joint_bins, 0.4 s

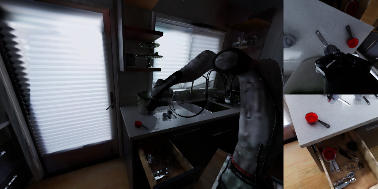R joints -3 14 7 -121 11 152 -3, 645 59 106, 27 14 -95, 3 99 15, 3. Camera 36 606 525, 77 -58 -27, -60 -80 1

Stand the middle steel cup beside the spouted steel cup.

131 130 111 124 110 136 184 0
